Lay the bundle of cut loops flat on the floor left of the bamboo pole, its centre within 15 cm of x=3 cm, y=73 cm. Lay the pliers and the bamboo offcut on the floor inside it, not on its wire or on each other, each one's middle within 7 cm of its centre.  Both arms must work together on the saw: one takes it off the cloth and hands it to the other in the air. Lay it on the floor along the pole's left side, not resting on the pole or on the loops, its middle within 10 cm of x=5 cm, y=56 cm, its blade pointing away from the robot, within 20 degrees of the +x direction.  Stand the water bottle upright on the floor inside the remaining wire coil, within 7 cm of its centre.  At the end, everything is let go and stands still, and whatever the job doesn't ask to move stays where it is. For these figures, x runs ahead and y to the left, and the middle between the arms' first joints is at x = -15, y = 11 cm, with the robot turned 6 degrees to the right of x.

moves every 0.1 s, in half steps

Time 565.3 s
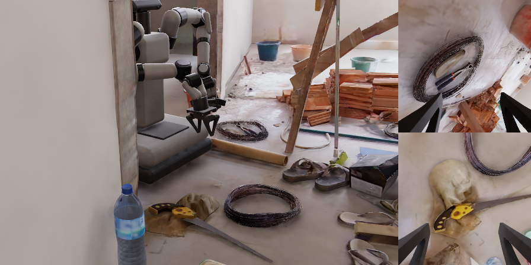C520 R505639628517598497562487423073e414577629 L516662800511570571469435569062e497549811

R549538429503542483500e531548503
R542544426505546482500e532552505
R531550424504550485500e532554508
R516560424508554490500e534556511
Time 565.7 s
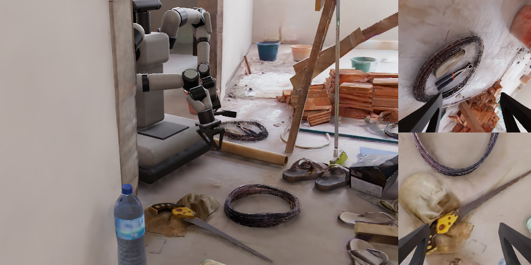C520 R513646610528596490531481407073e420586630 L516662800511570571469435569062e497549811

R504568430510554493500e533558514
R489576437511556498500e533558517
R473586449512556504500e532556519
R461596466514556507500e530556523
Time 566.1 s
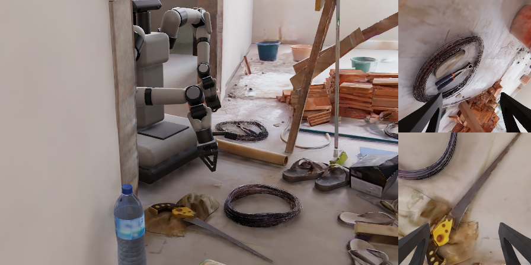C520 R510660595525595484492485401073e426597633 L516662800511570571469435569062e497549811

R452600482517554510500e528554524
R442604500519550514500e527552525
R439602517523544516500e523548528
R436598531524540518500e523546528
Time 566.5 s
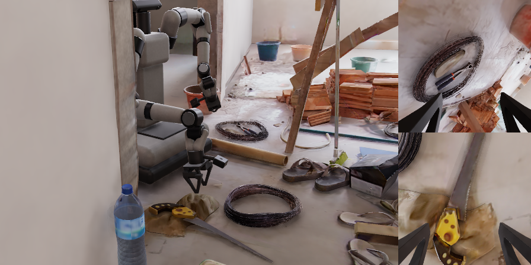C520 R498678592511599487459493409073e430606638 L516662800511570571469435569062e497549811

R437592542523536520500e521540527
R440586555523530520500e521536527
R448574559524526518500e517532525
R457562558523522516500e514528522
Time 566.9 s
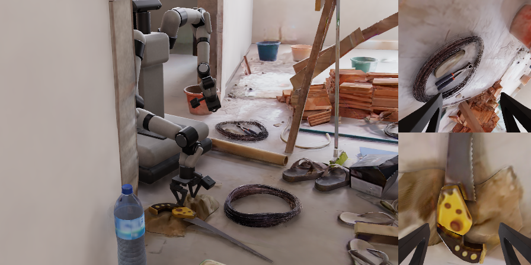C520 R486693600497600499441498419073e433612642 L516662800511570571469435569062e497549811

R465548552519516514500e512520518
R477534544514510510500e507516514
R488520532511504505500e504510509
R493510519507502503500e503506505
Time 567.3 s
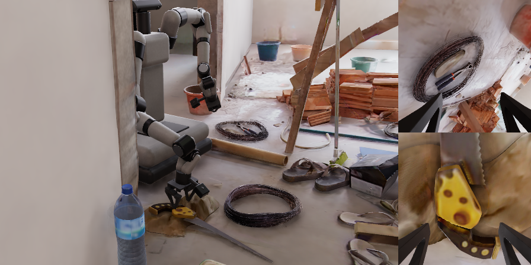C520 R481699605492599506436500423073e435615644 L516662800511570571469435569062e497549811

R499504513
R501504512
R501504512
R501504512
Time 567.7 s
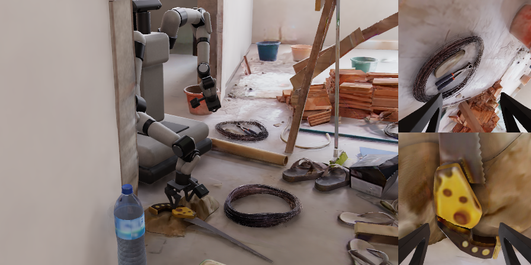C520 R481699605491599507435500424073e435615644 L516662800511570571469435569062e497549811

R501502512
R501502509
R502500506
hold
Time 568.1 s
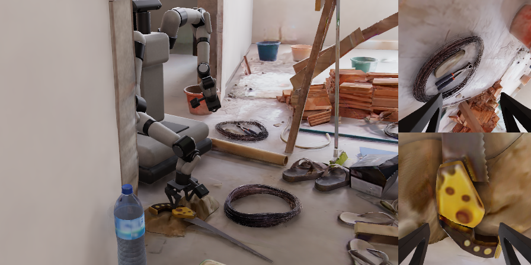C520 R481700606491599508436500424073e435615645 L516662800511570571469435569062e497549811

hold
hold
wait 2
R503518501
R506532501
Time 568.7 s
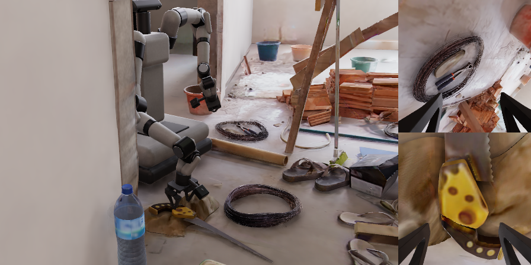C520 R481702608491599510435502424073e436615645 L516662800511570571469435569062e497549811

R504536499
R508514494
R511506491
R509512492496496498500
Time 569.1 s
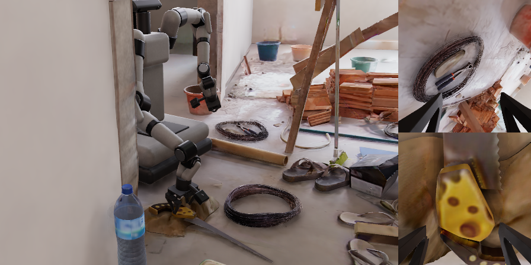C520 R481706608491599510435502424073e440613645 L516662800511570571469435569062e497549811

R506516494
R507512496
R507508493
R508510494e530478502
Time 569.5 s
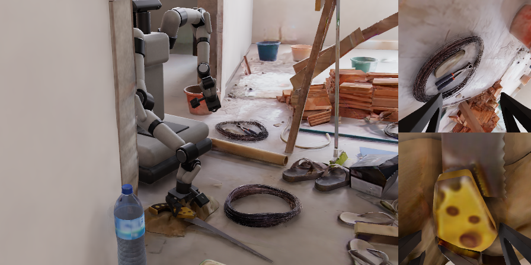C520 R481709608491599509436501423073e443611645 L516662800511570571469435569062e497549811

R507512496e534476504
R508506497
R511500498
R508500497
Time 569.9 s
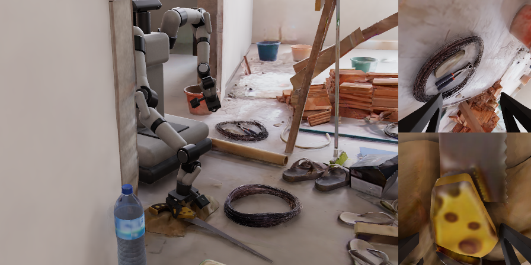C520 R481710608490599509436501423073e446609645 L516662800511570571469435569062e497549811

R506500498
R506500498
R505500497
R503500498
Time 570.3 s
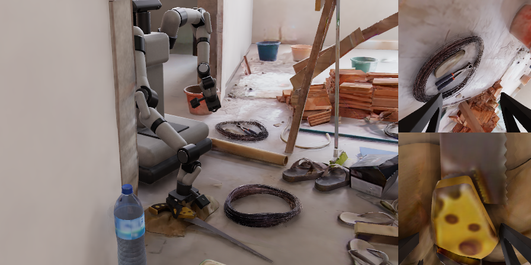C520 R482711607491599508436501423073e447608645 L516662800511570571469435569062e497549811

hold
hold
hold
hold
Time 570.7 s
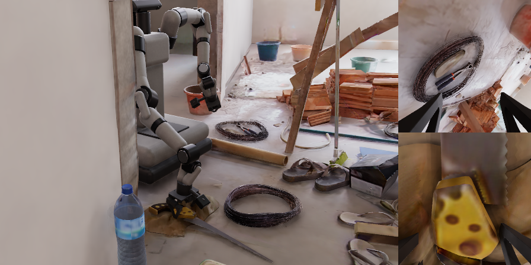C520 R482711607491599508436501423073e447608645 L516662800511570571469435569062e497549811

R502500499500500500460
R500500500500500500460
R503500501500500500460
R500500500500500500460
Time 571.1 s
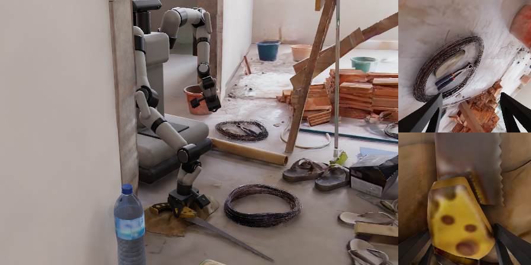C520 R482711607491599509436501423060e447608645 L516662800511570571469435569062e497549811

R500500500498500501460
hold
hold
hold
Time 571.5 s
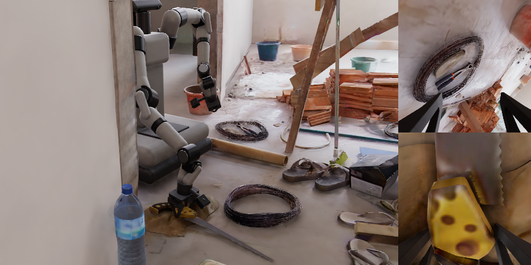C520 R482711608491599508436501423060e447607645 L516662800511570571469435569062e497549811

hold
R511476473498506494490e503484491
R540412416496520476490e502446470
R576322348490536453490e496400447
R557350366488528465490e493420457
